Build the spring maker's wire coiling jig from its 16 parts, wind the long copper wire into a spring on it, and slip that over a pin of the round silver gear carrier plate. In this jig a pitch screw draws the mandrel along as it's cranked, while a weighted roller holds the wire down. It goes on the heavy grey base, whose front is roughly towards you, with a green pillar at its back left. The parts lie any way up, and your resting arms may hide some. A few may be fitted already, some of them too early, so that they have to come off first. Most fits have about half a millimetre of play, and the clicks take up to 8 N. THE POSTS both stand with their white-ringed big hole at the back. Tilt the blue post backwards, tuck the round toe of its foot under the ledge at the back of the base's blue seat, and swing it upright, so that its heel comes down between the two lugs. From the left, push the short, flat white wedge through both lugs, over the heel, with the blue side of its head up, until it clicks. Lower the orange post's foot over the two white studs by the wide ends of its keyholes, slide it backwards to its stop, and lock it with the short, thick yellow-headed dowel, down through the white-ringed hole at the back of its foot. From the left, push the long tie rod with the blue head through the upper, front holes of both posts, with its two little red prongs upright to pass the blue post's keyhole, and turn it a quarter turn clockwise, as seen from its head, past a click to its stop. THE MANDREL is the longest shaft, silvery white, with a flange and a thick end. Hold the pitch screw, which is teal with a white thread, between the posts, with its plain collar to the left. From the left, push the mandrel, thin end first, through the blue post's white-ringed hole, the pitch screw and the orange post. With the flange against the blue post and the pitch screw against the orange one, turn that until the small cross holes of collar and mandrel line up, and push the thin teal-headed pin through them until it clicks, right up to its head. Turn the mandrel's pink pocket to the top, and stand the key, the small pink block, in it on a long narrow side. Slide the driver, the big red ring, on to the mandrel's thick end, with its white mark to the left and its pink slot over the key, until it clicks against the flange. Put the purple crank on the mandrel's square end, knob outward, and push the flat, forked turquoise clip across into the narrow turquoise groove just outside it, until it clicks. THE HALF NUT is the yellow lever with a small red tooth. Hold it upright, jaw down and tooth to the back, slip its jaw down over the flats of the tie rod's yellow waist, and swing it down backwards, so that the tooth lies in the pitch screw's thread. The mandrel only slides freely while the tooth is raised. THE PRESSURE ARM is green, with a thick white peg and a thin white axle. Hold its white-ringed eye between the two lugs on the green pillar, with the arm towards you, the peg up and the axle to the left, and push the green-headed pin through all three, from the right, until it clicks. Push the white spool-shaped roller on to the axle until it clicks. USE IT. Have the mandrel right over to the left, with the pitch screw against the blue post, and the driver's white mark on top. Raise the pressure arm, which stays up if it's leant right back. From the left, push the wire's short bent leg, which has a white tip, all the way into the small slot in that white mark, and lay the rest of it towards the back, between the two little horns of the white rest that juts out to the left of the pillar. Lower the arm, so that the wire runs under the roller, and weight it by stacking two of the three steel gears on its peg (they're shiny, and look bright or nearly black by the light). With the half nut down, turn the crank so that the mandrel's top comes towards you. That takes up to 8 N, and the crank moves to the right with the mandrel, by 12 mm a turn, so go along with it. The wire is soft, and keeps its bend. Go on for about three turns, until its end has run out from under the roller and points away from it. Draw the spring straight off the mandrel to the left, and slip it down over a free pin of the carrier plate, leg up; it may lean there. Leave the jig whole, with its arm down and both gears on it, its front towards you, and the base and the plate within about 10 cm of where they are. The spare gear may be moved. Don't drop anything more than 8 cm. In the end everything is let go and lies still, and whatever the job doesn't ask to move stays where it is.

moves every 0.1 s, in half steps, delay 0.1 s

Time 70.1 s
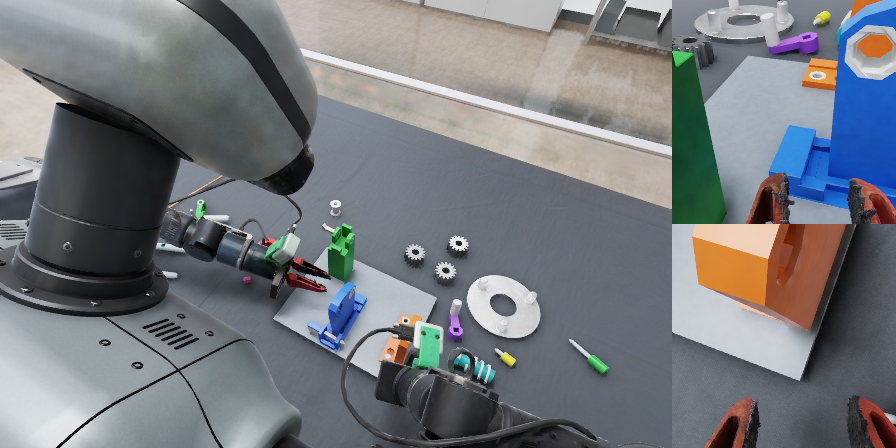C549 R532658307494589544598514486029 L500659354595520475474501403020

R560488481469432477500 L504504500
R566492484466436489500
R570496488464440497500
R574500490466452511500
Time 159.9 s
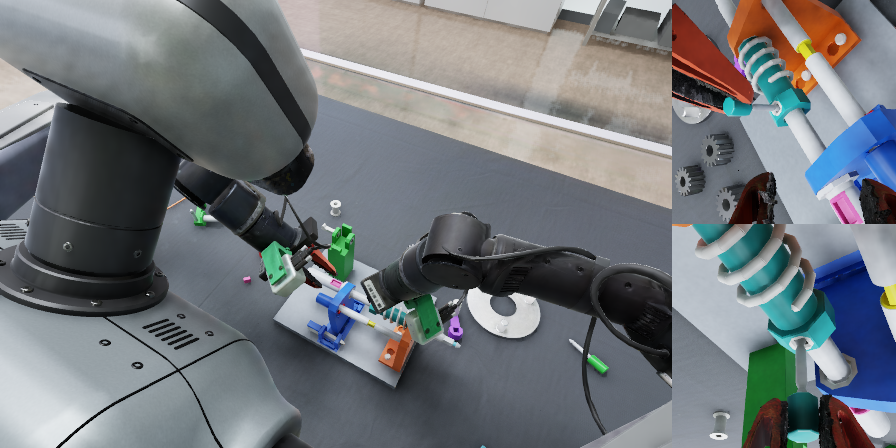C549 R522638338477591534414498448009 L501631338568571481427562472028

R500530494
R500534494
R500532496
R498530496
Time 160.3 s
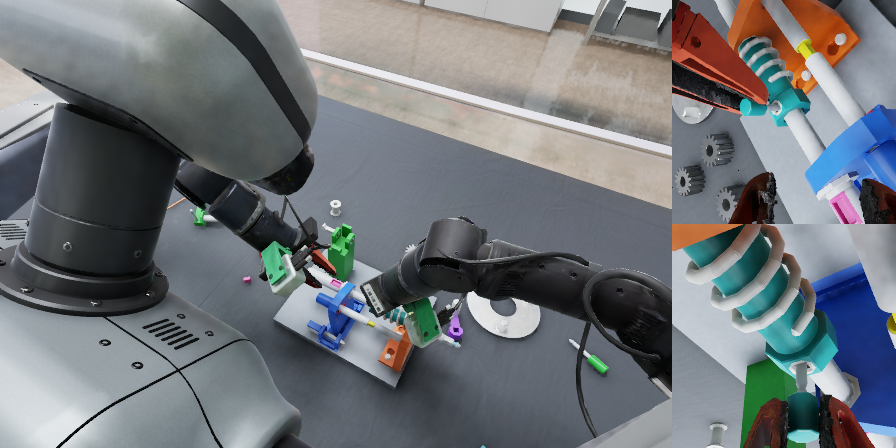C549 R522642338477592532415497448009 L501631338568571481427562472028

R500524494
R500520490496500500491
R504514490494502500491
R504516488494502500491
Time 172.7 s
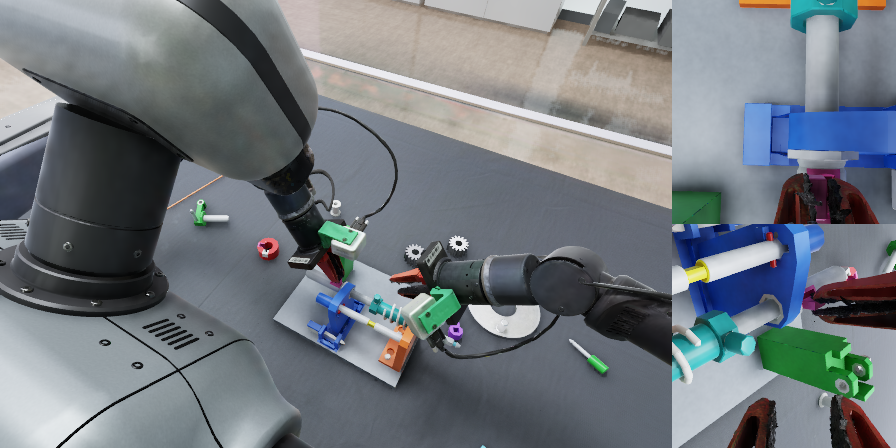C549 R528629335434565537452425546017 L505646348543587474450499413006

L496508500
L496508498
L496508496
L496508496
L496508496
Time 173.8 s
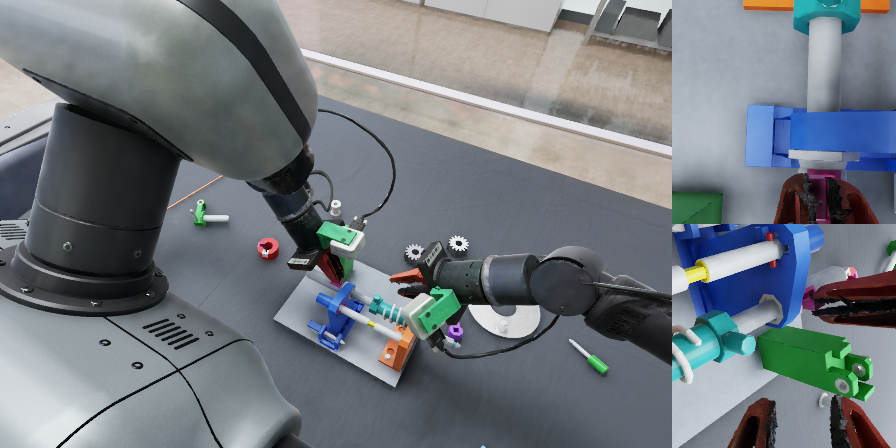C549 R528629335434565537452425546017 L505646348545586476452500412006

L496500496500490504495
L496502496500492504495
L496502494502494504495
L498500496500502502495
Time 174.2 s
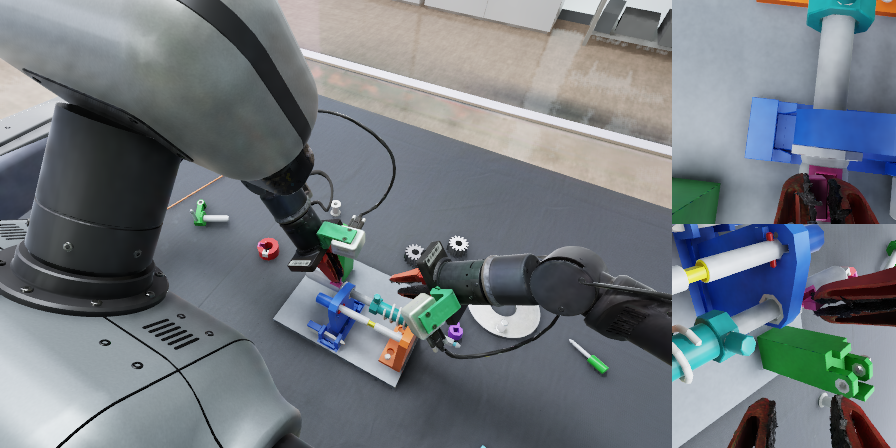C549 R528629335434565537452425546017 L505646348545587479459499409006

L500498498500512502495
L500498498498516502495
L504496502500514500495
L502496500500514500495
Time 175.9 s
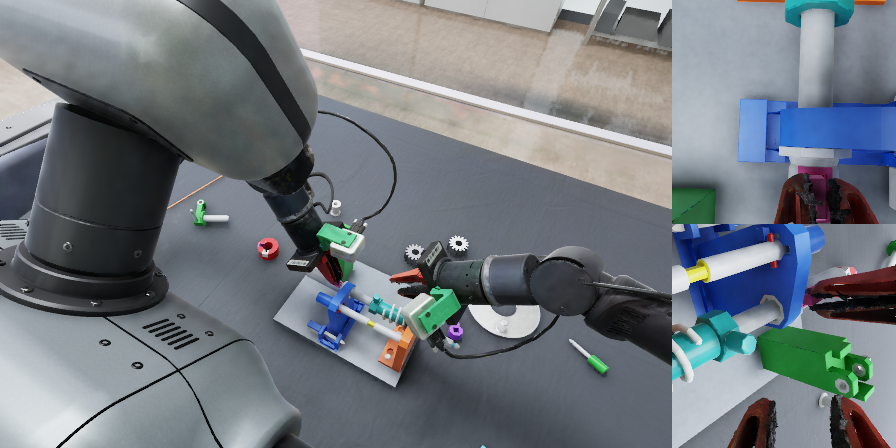C549 R528629335434565537452425546017 L505647347542587475451499413007

R492498504498502500500 L500500500500500500506
R482494508498504500500
R472494509496510498500 L496484504
R462496509492514498500 L490468506
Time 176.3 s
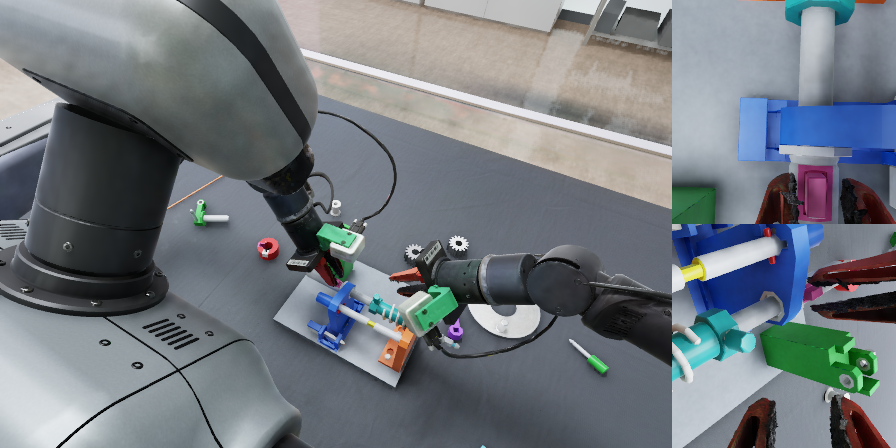C549 R527629336436566539455427551017 L504647347542587475451499413015

R456496513488520500500 L484458512500502498540
R452494515484526500500 L482454518502506498540
R448492515484530500500 L477460525508520498532
R446490517484530498500 L473464531512532500513
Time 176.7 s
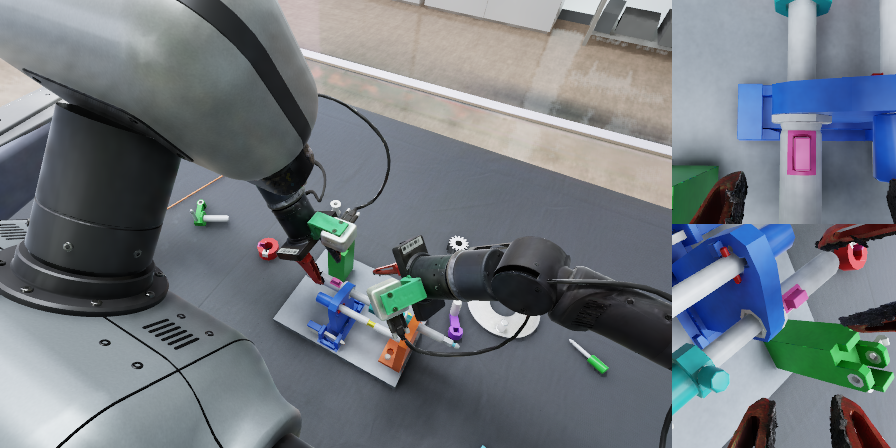C549 R521630338444570543468433567017 L501640349540588473446499416051

R446492517480534498500 L463472543516544502500
R442490519478536499500 L457480553520552502500
R433488520478540499500 L452492563522558501500
R431488522476544499500 L448500563522562503500
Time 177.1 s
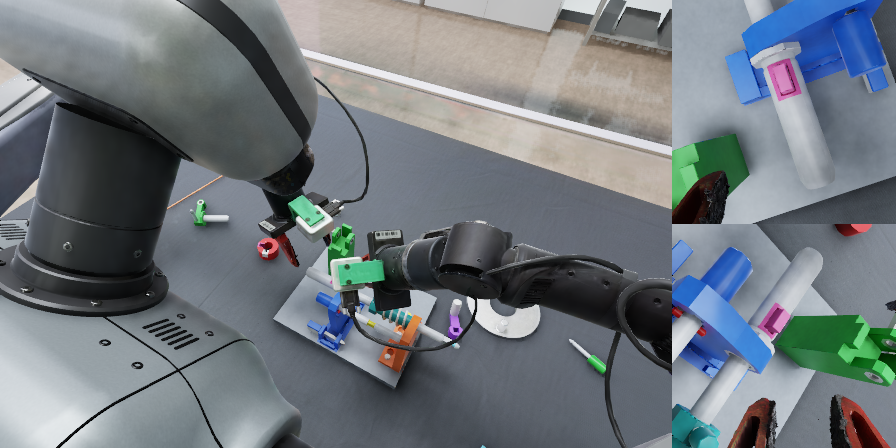C549 R513630341457578545493447585017 L493636355530591471419508442059

R425486522474542499500 L446514563522562505500
R423488524474542499500 L448520561522564503500
R425488524478536497500 L451528559522564503500
R427488522482528498500 L450532561524564505500
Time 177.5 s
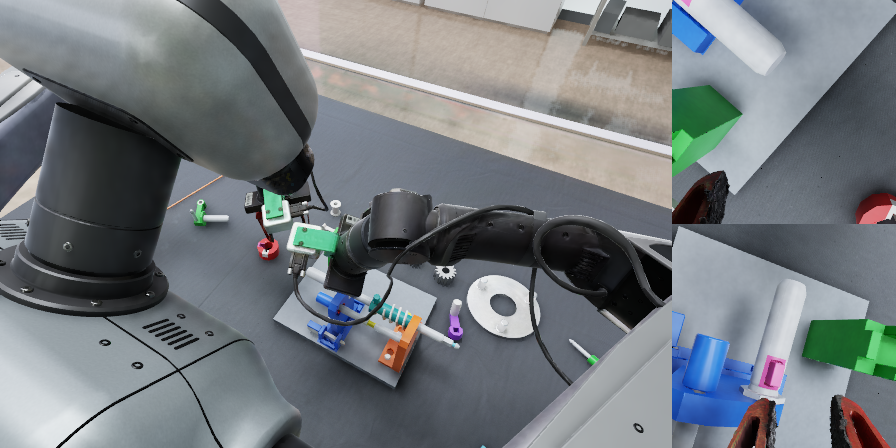C549 R503629344472587541527466590017 L482639367515596476401513490059

R442488517488518498500 L451542559524564505500
R456490513494510498500 L453548555522564505500
R474492507 L457552547518560504500
R490496504 L461554541518556504500
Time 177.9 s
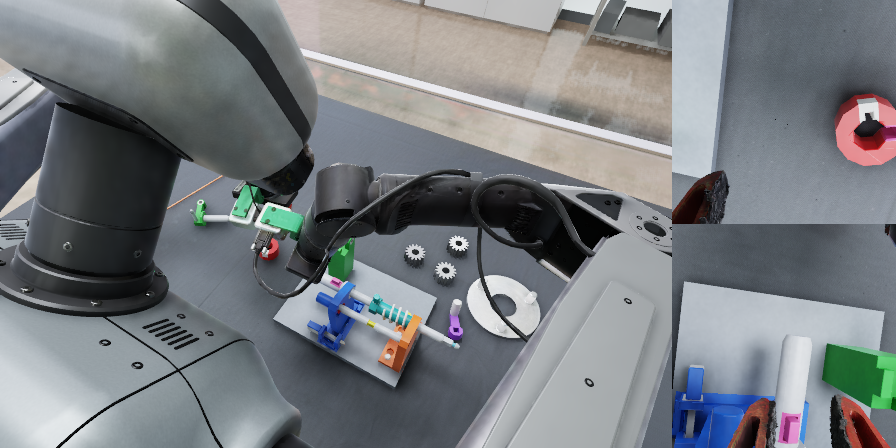C549 R494628347477590537539474588017 L473646378504599488409509541059

R498496502 L471552529516544502500
R502498504 L478550519512536502500
R500496504 L488540506506526502500
R500496502 L496532500504516502500
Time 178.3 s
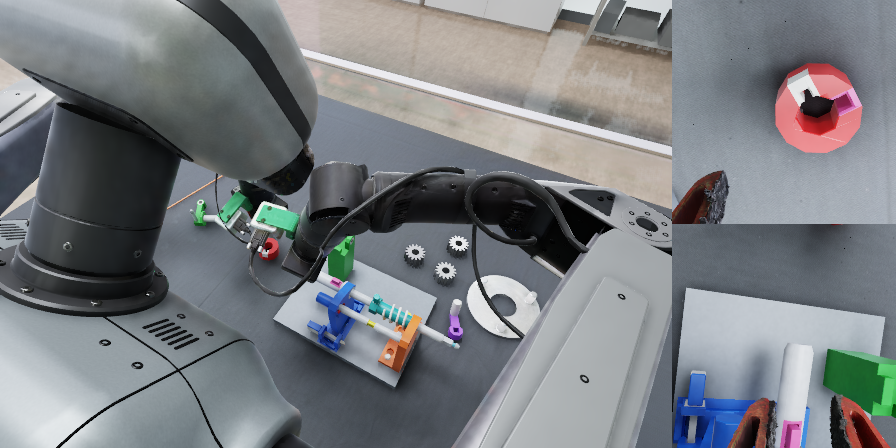C549 R493628347477590537538473588017 L468655383501600498426502568059

L502518498502508500500
L502508498
hold
hold
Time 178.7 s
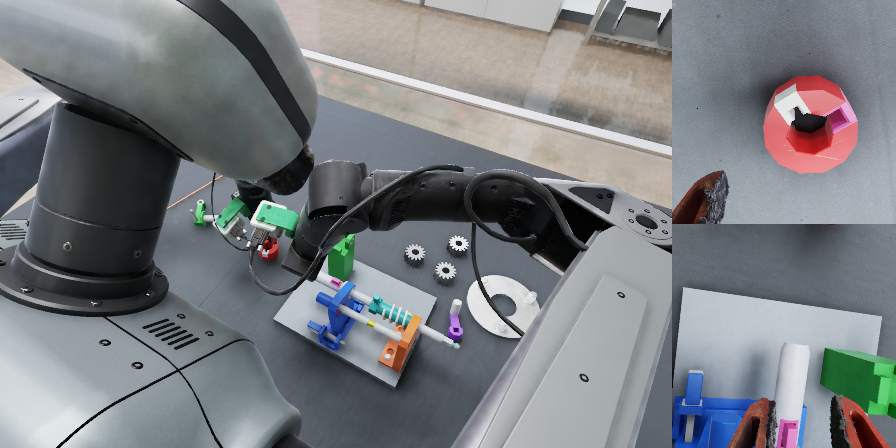C549 R493628347478590537538473588017 L468658383500600500430500571059

hold
L502512502500496500500
L502524500500492500500
L500542498498490500500
L500554496498492498500
L498552496
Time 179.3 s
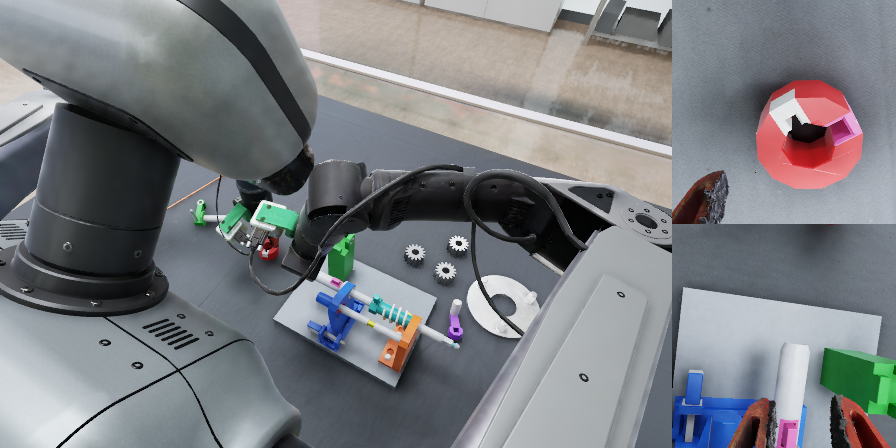C549 R493628347478590537538473588017 L468663384500600500427500568059

L498542494
L500528496
L502522496
L502512498
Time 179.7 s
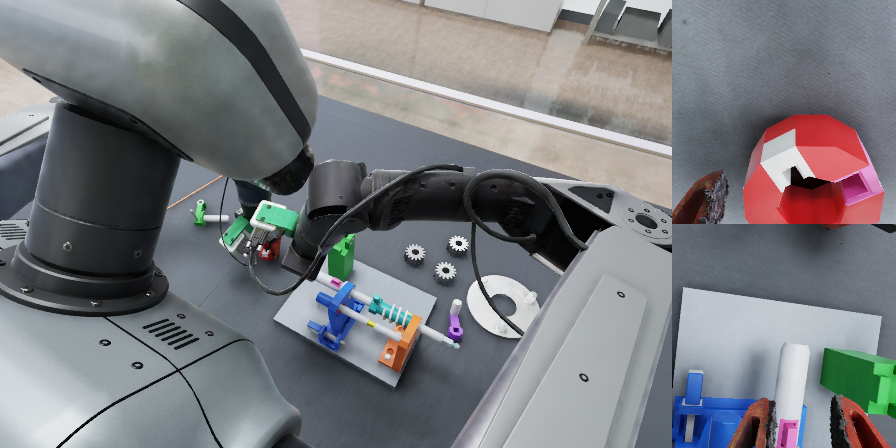C549 R493628347478590537538473588017 L467671383500600500425500567059

L502506498
L502500500500500500460
L502500500500500500460
L502500500500500500460
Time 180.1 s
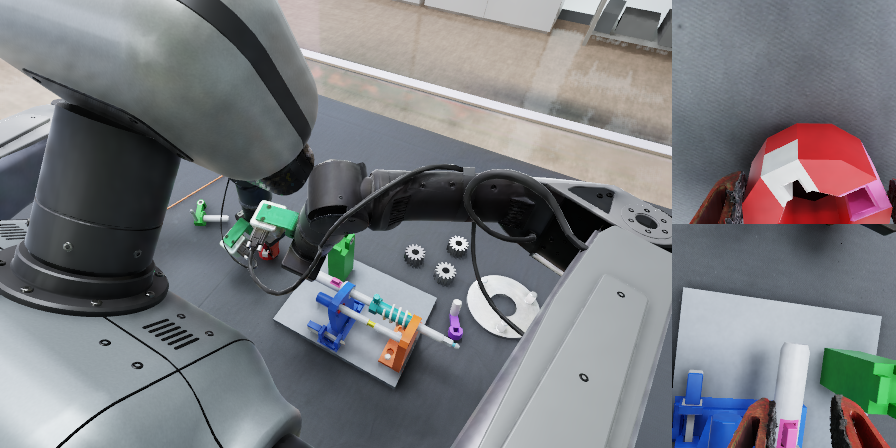C549 R493628347478590537538473588017 L467672383500600500425500567045

L502500500500500500460
L502500500500500500460
L502500500500500500460
hold
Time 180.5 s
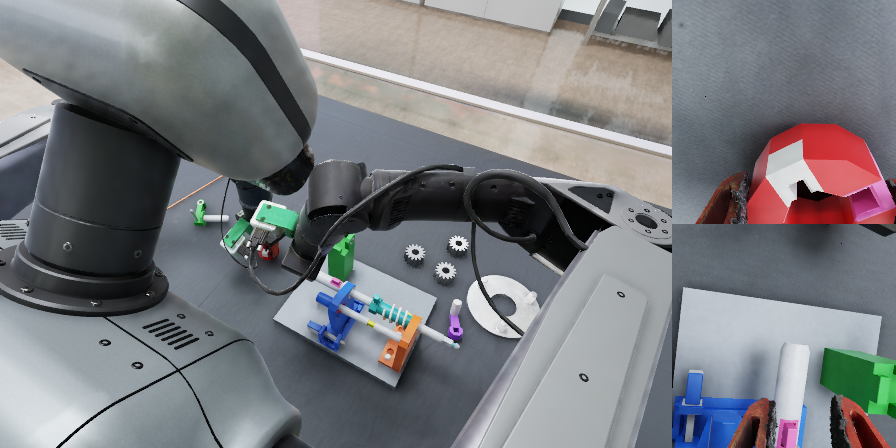C549 R493628347478590537538473588017 L467672383500600500425500567044

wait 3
L498484500
L496466502
L498462500494492504490
L502462504490486506490
L506468500476474509490
L508468496466462511490
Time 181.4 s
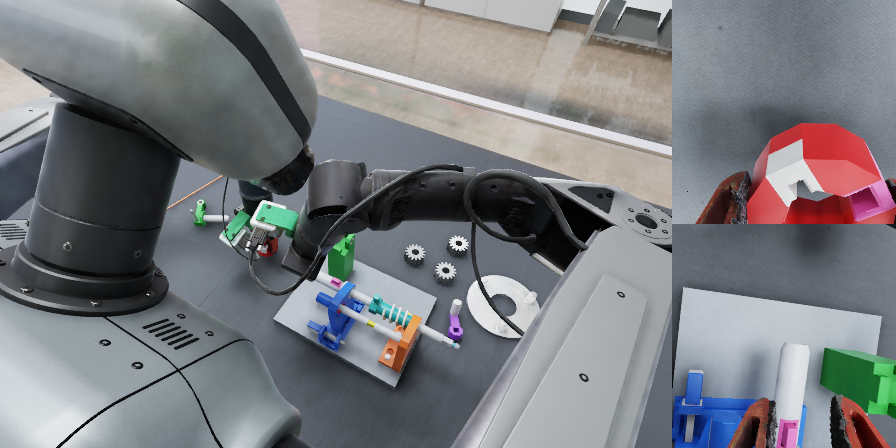C549 R493628347478590537538473588017 L467667382497600491421503561044

L512468492460452515490
L514468486456448517490
L514474480452448519490
L513478478449448521490
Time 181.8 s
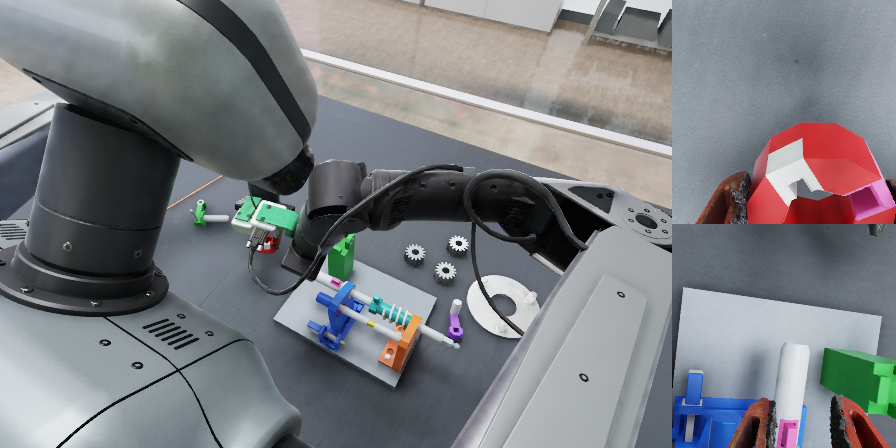C549 R493628347478590537538473588017 L469661378494591460405507530044

L513482478449446521490
L515484476449446521490
L513490474447444521490
L511490476447444521490
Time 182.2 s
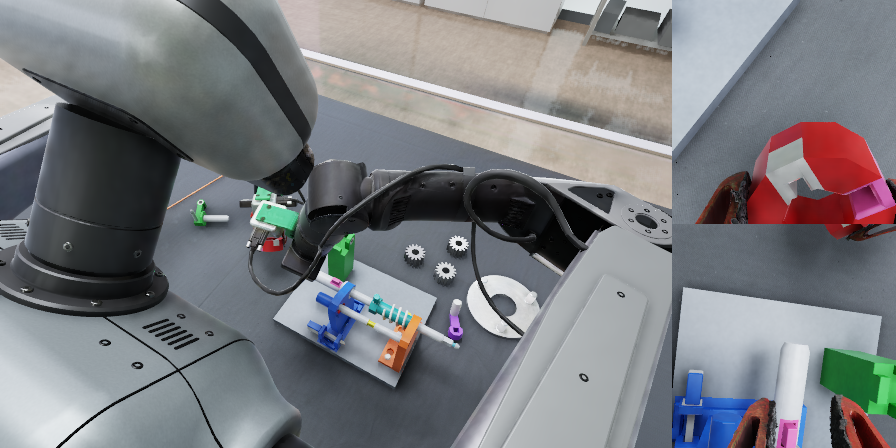C549 R493628347478590537538473588017 L472657374504571430400497491044

L511492476449446521490
L511492476449446521490
L511492474447446521490
L509492474447446521490
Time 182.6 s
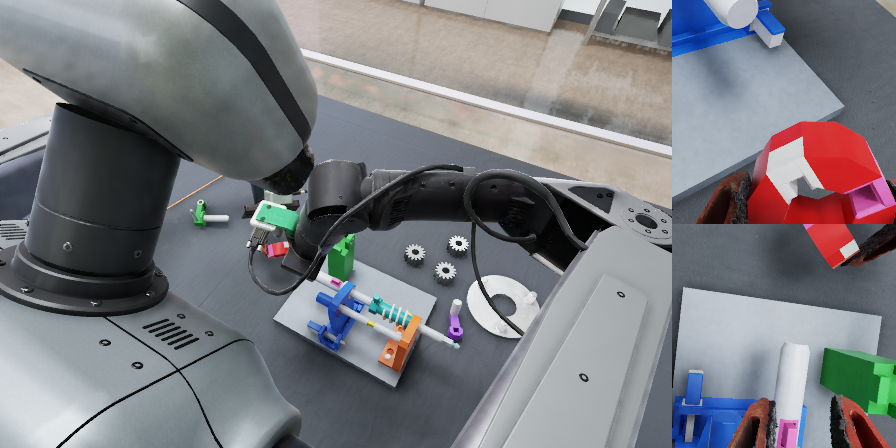C549 R493628347478590537538473588017 L477654368526544414412474460044

L511494474449446521490
L509494472449446521490
L511492470448446519490
L509494472448446519490
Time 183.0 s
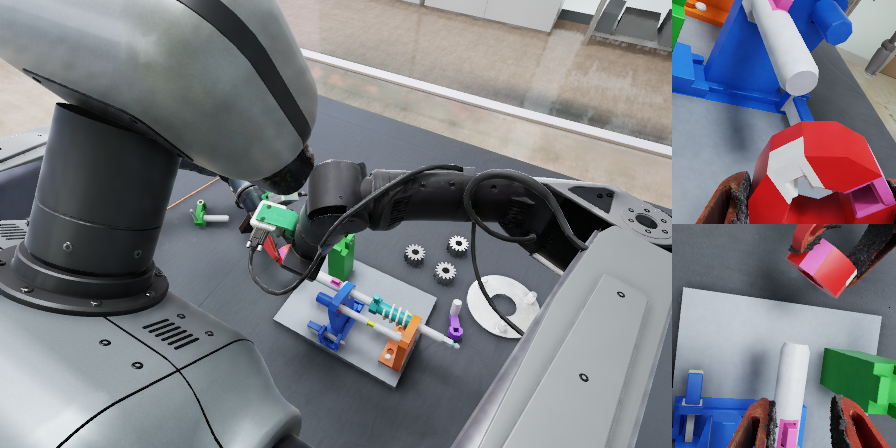C549 R493628347478590537538473588017 L482652363555519419437445445044

L511496472450450519490
L511496474452454519490
L511496476462462515490
L509496478470470511490
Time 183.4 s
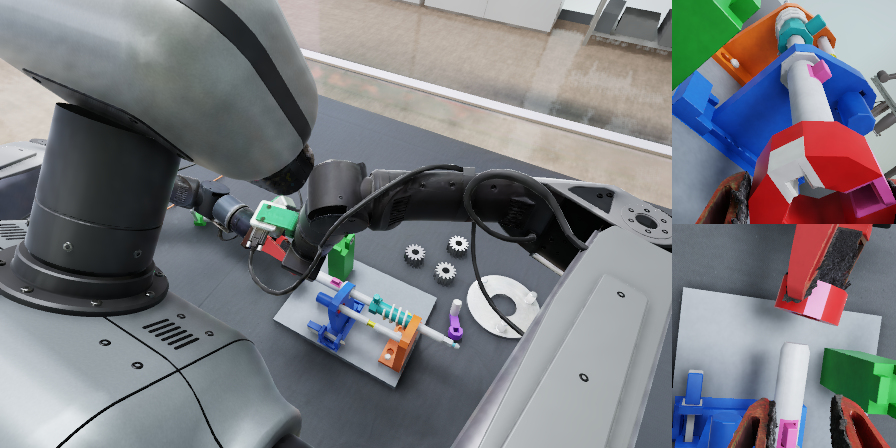C549 R493628347478590537538473588017 L486651359579503439464421450044

L506496486480480508490
L502496490486486506490
L500496494492492502490
L496496496
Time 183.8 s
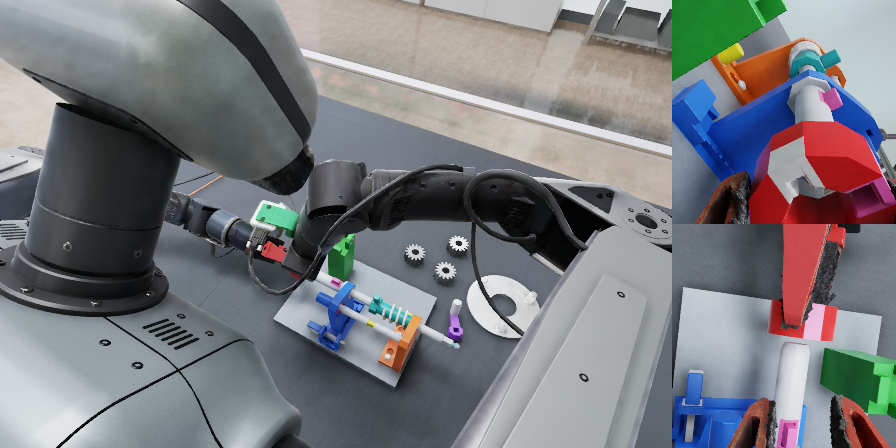C549 R493628347478590537538473588017 L489651357586501450475414456044

L496496498
L496496500
L496496500
L496496500
L496496500
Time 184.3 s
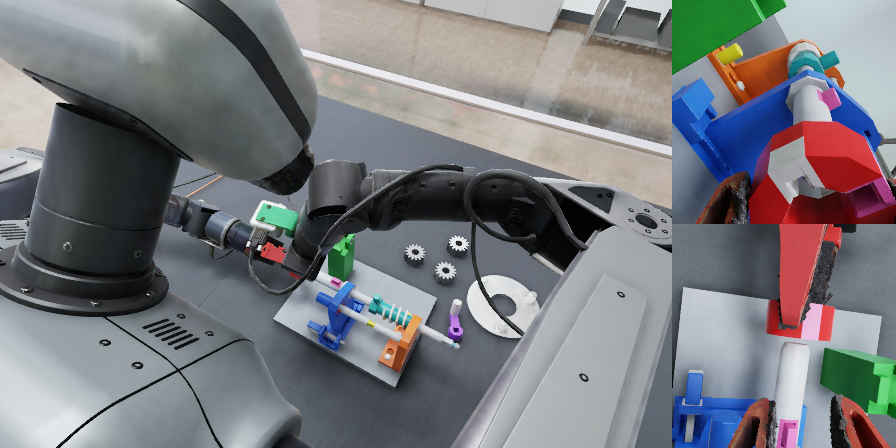C549 R493628347478590537538473588017 L488651357587500451476413457044

hold
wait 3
L504500494498502500490
L508502490496504500490
L512502488
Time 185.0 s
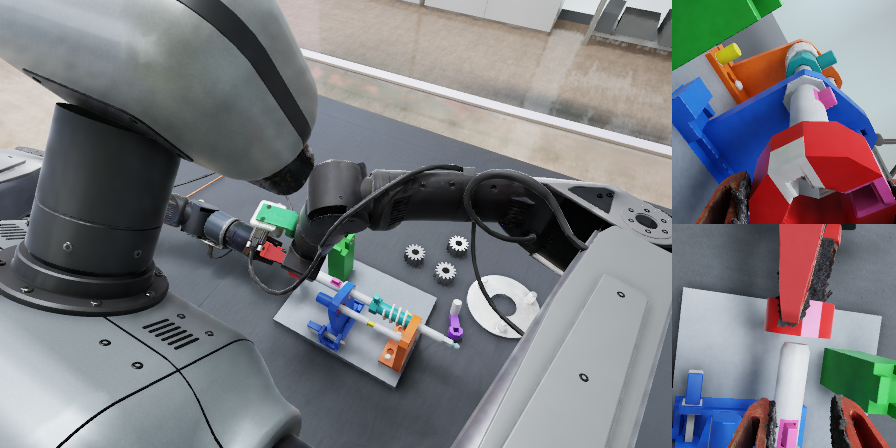C549 R493628347478590537538473588017 L488651357587500451476413458044

L516500486
L516502488
L516502488
L512502490
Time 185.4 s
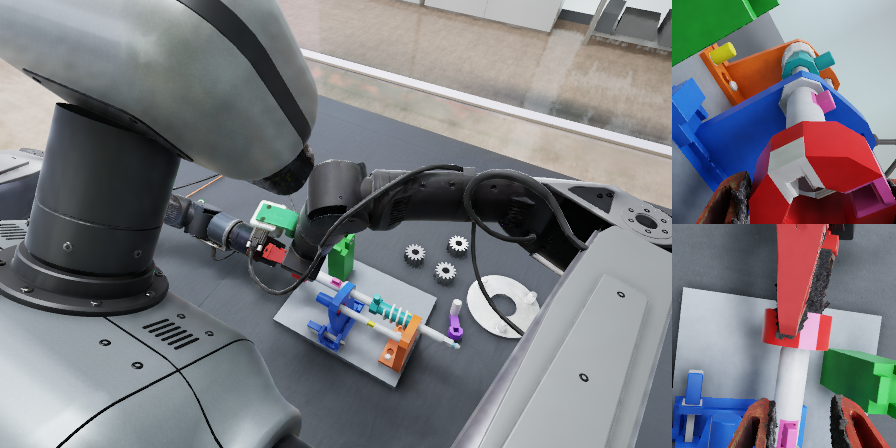C549 R493628347478590537538473588017 L490651355587499450476412459044

L508500492
L504500494
L504500494
L504500494
L504500494
L504500494
L504500496
L502500496
hold
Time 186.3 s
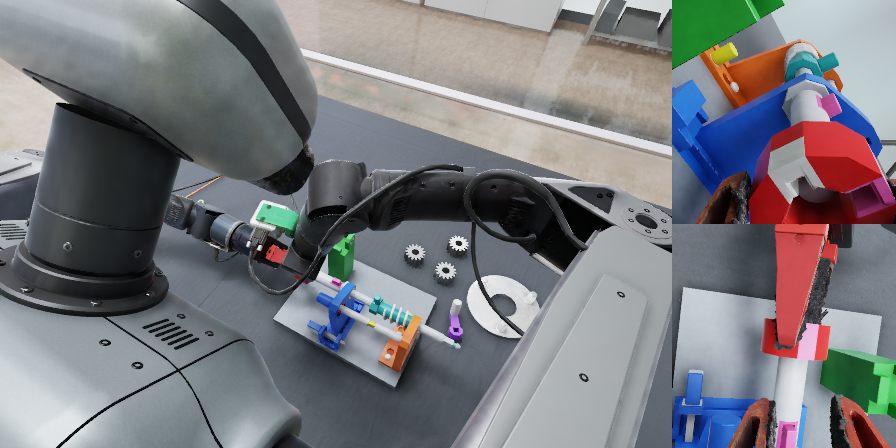C549 R493628347478590537538473588017 L491651355587499450476412459044

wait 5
L494502504
L488504512500500502490
L484504514
L482502516
L482500516504496500490
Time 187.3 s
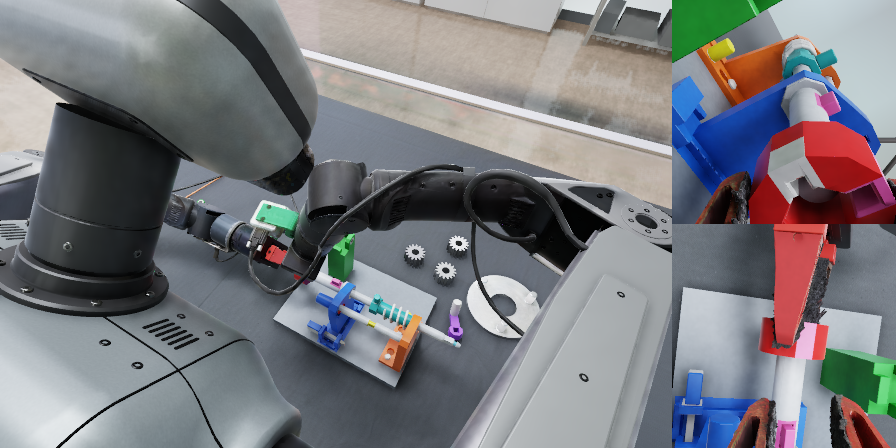C549 R493628347478590537538473588017 L491651355586499449475412460044

L484498514504494498490
L486498514
L488500512
L490500512
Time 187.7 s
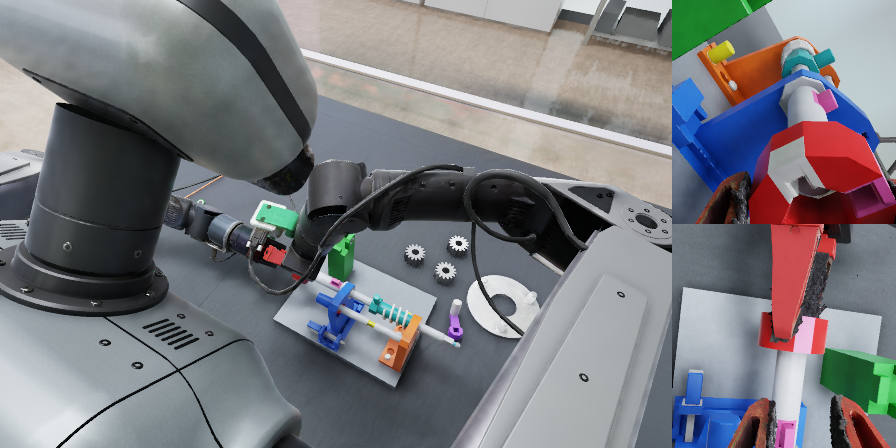C549 R493628347478590537538473588017 L490651355587499450474413458044

L490500512
L492500510
L496500508
hold
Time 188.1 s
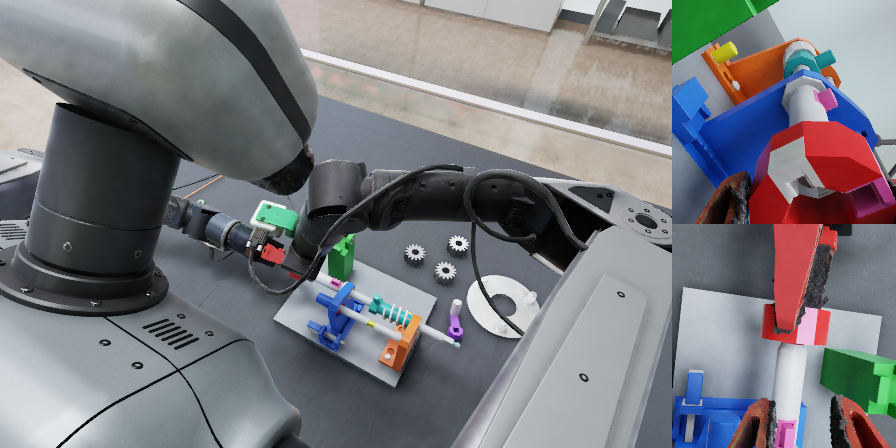C549 R493628347478590537538473588017 L489651356587499451475413458044

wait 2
L508498498504500500490
L516496492508502498490
L518494488508502496490
L518496490506502496490
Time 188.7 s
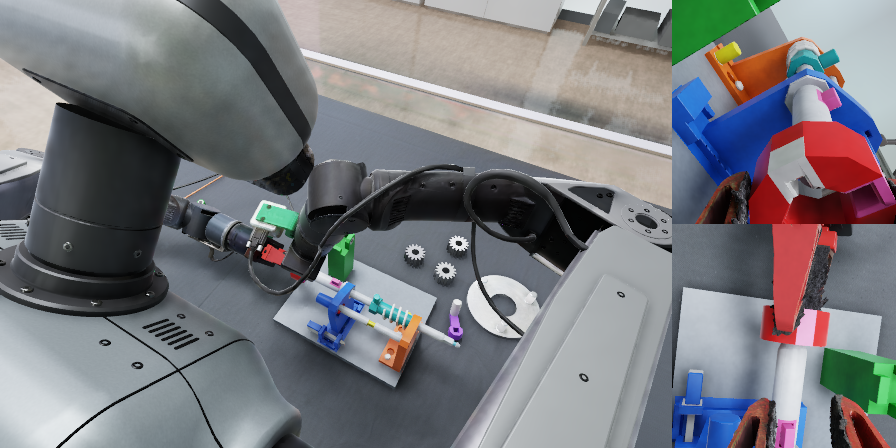C549 R493628347478590537538473588017 L489651355587500451476414456044

L514496494
L510496496
L506498498
L506498498
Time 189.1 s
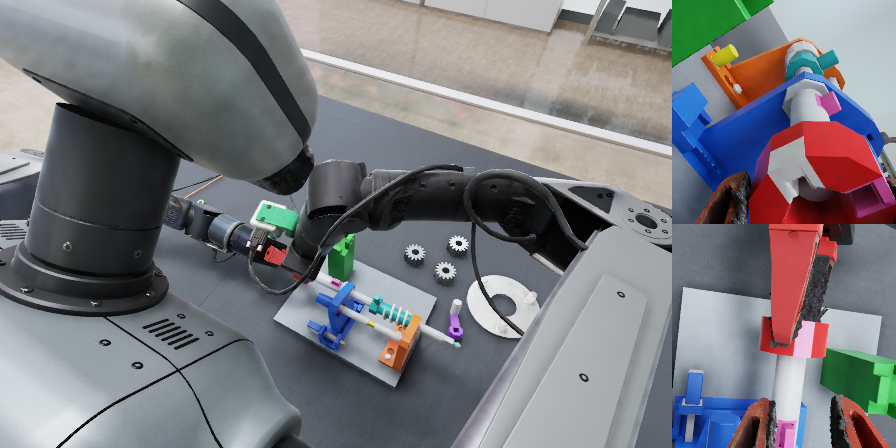C549 R493628347478590537538473588017 L490651355587500451475415455044

L506498498
L506498498
L506498498
L504498500
L504498498
L504498498
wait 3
L510498490
L520500482
L533500475
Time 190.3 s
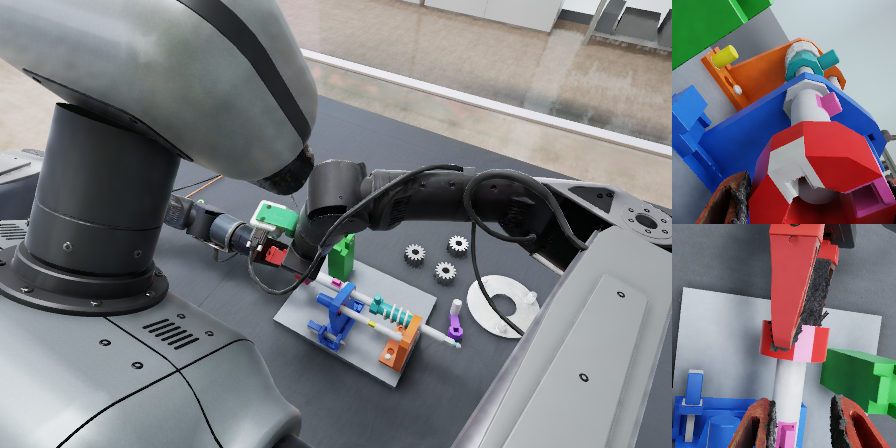C549 R493628347478590537538473588017 L492651354587500450474415454044

L537500473
L535500473
L533500475
L529500477
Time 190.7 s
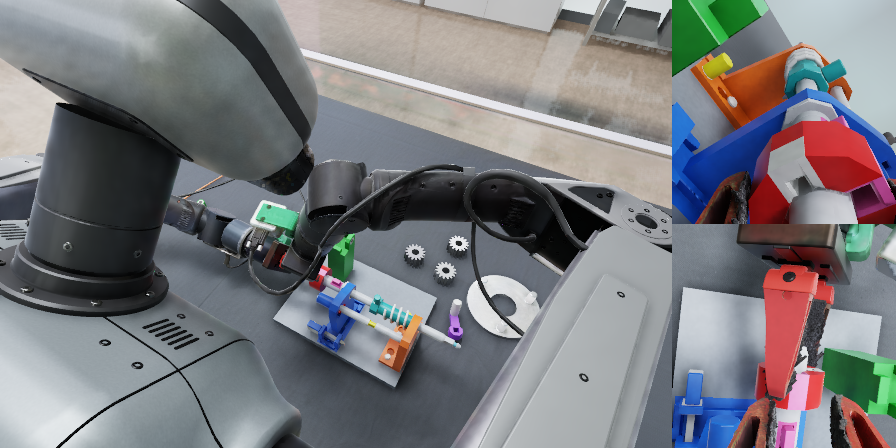C549 R493628347478590537538473588017 L498651350587500450474415453044

L522500481
L512500486
L504500492
L498500494
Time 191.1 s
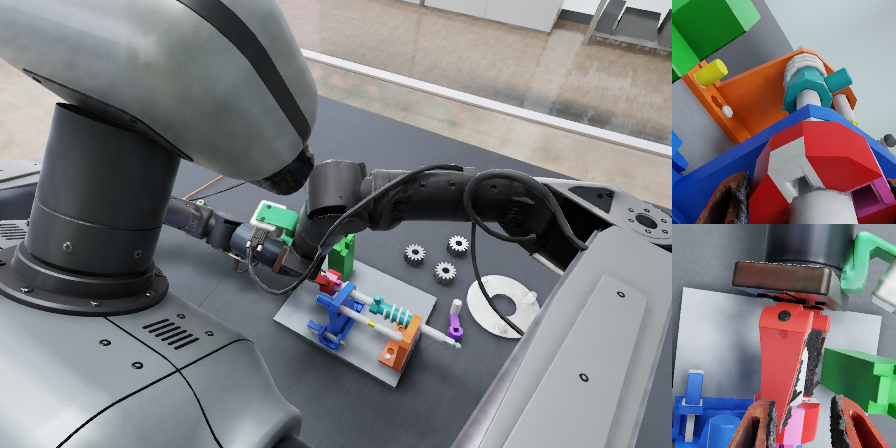C549 R493628347478590537538473588017 L502651348587500450474415453044

L498500494
L498500496
L498500496
L498500496
L498500496
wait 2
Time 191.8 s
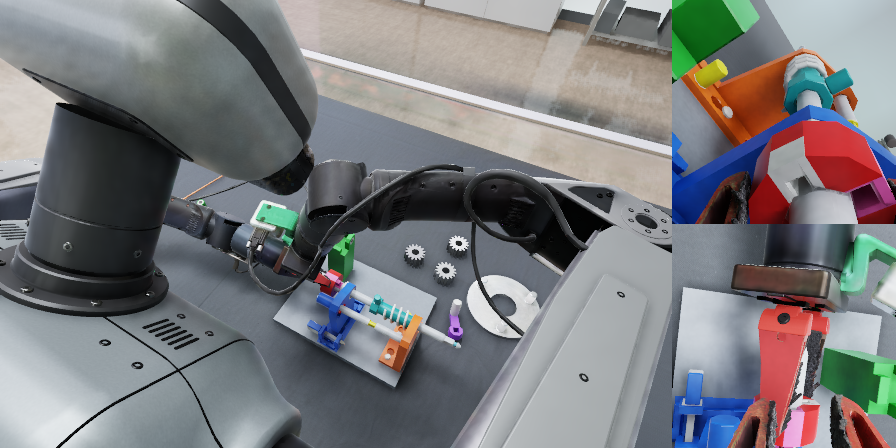C549 R493628347478590537538473588017 L503651348587501451474415453044

L508498496
L516496492
L520498488
L518498488
L514496488500504498490
L510494486
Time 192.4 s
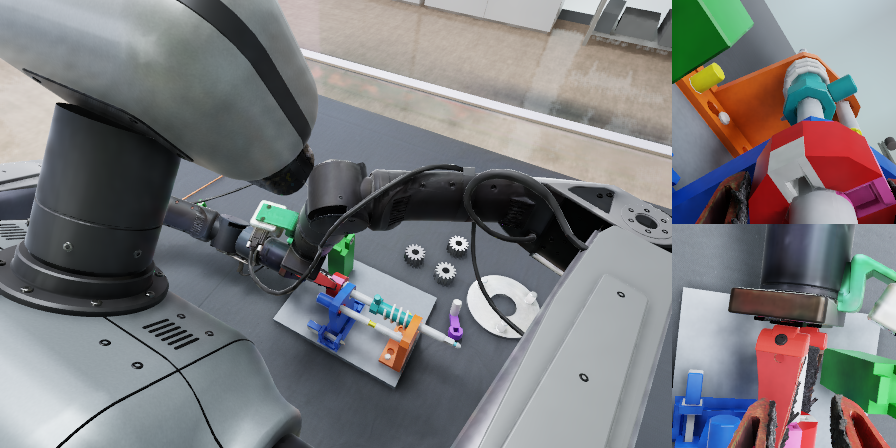C549 R493628347478590537538473588017 L505651346587501451474415454044

L512490482500506496490
L517486474498506494490
L517486476498506494490
L515488476498506496490
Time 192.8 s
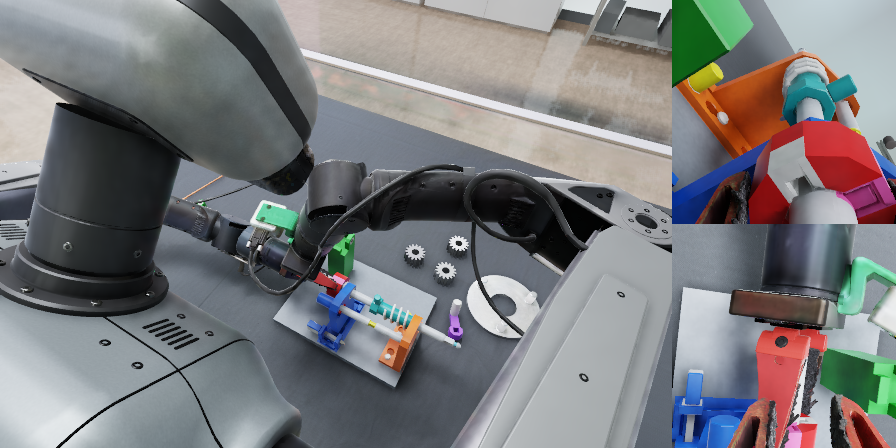C549 R493628347478590537538473588017 L505651346587500450474415454044

L515488476498506496490
L515488476498506496490
L515486476498504496490
L517486476500504494490
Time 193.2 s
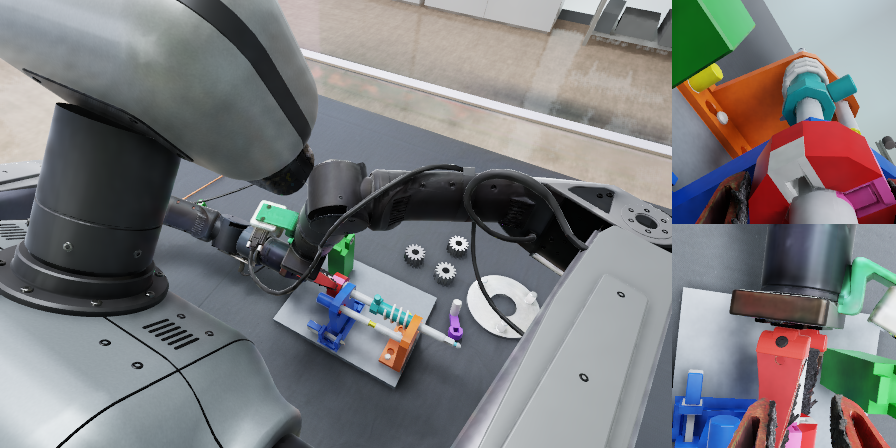C549 R493628347478590537538473588017 L505651346587500450474415454044

L515488476500506494490
L515486474498506496490
L515488476498506496490
L515488476498506496490
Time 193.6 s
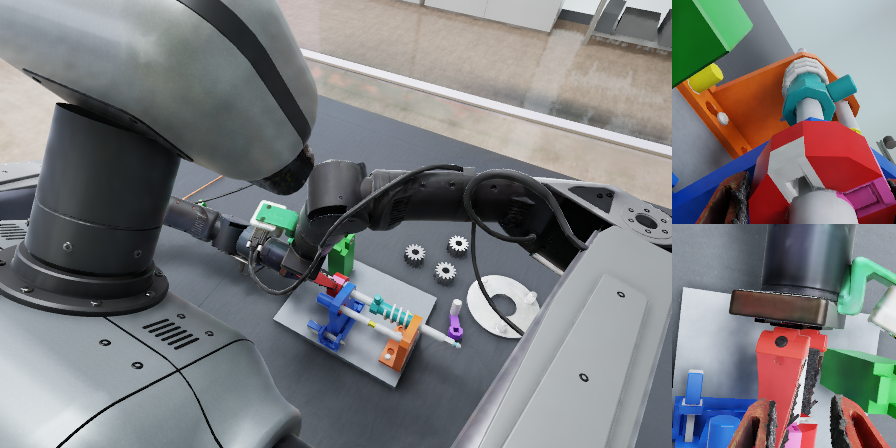C549 R493628347478590537538473588017 L505651346587500450474415454044

R516508496498504500523 L502494492500502498490
R532514493498510502523 L490500510502500502490
R568526488494524502513 L492500508502500502514
R595536480488534502500 L494498506502500500508
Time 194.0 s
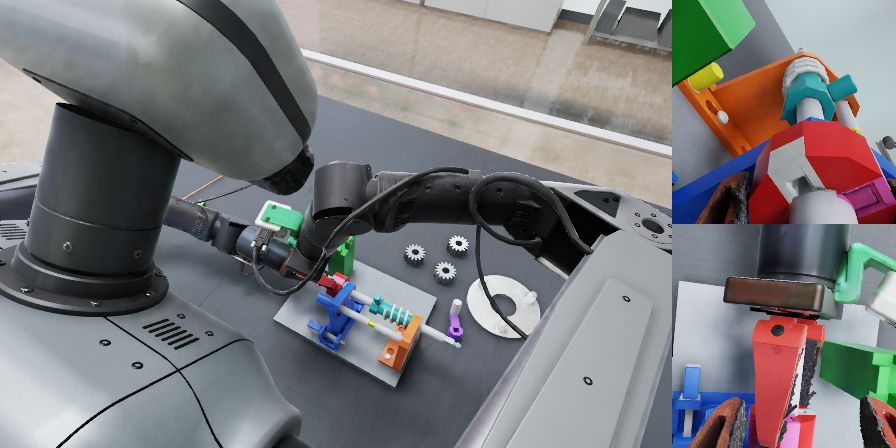C549 R496629347479590537542474587038 L505651346587501450475415454044

R625542473482548504500 L496500506502500500506
R641544469480560504500 L496504512
R653544466478568503500 L482504520
R651544464476572503500 L467504527
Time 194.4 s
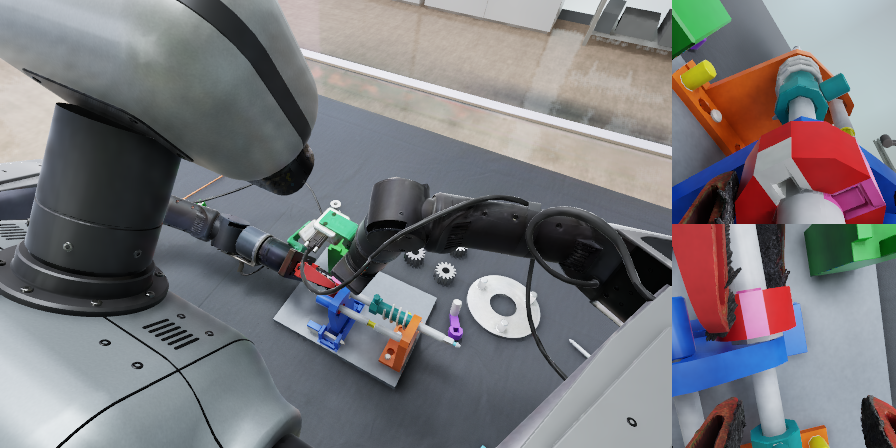C549 R517635343488594533568483572038 L505650346586500450474415455052

R651546466476576505500 L451504537
R649548466474578505500 L439504547
R635556467474578503500 L433504550
R621562469476574503500 L435506552502494504500
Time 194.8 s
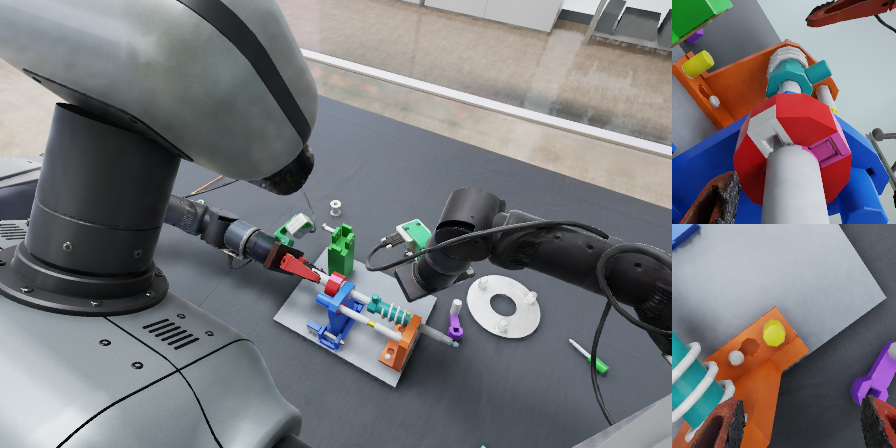C549 R543643338498598521595495532038 L497649349585499448472415456051

R583566478482558504500 L441498545504496502500
R556566487486548504500 L445488537508500500500
R526556493490530504500 L463480525522508497500
R508546494492518504500 L480474516534514493500
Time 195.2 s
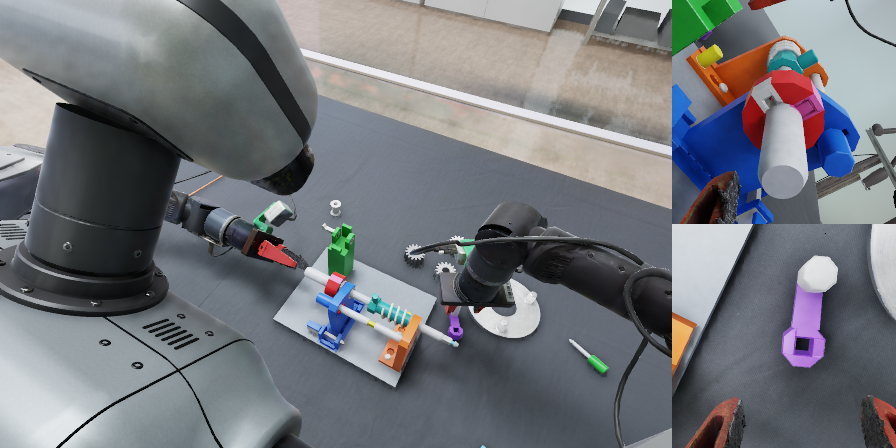C549 R559654335502600510600498494038 L487647355585500447471417453051

R496526496496508504500 L502466502548522487500
R494514498 L518460490558528483500
R496506500 L534458483565532480500
R498506500 L547460477569534478500
